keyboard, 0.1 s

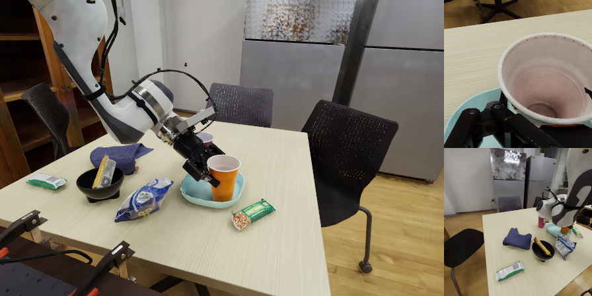R 21 361 562, 76 53 -37, -44 0 -90, 80. Camera 436, 2 43 90, 100 -4 0

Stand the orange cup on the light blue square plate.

-
